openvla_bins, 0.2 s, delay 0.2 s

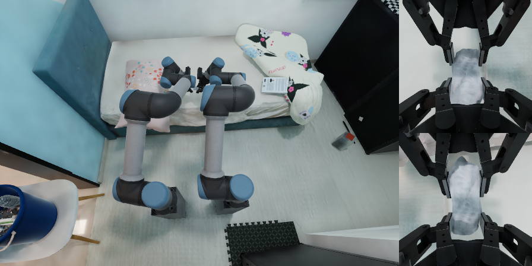R -10 -336 1385, -48 40 78, 3 -88 47, 41. L -64 -339 1377, 50 40 77, 0 89 -46, 42. Camera 1231, -1 -46 -89

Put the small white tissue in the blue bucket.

127 128 128 129 129 128 230 128 129 128 128 128 128 6
